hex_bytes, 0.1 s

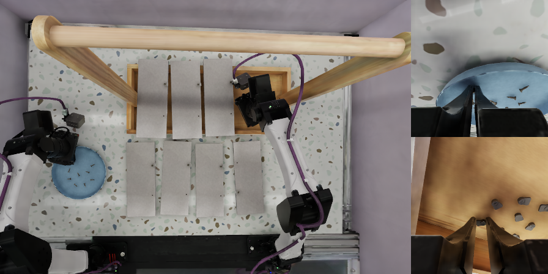R 200 880 76, -9 98 16, 89 1 45, 13. L -399 884 -64, 1 100 -3, 97 -1 -23, 5. Camera 900, 5 100 1, 100 -5 0

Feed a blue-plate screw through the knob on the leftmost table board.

80D7FD7987FE808800EC57FF8007E6800800800FFF
